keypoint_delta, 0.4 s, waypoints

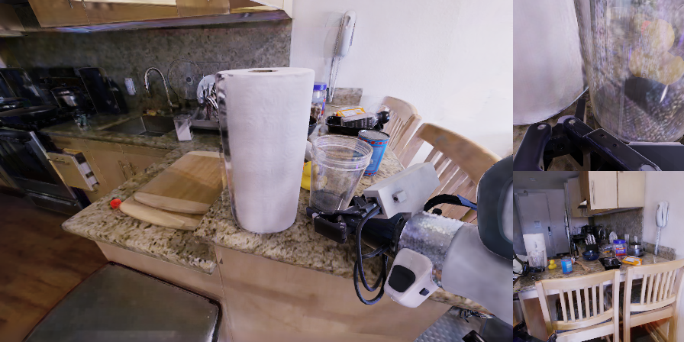R 143 287 322, -48 31 82, 87 1 50, 88. Camera 303, -1 53 85, 100 2 0

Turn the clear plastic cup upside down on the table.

R500502502537495524464493481
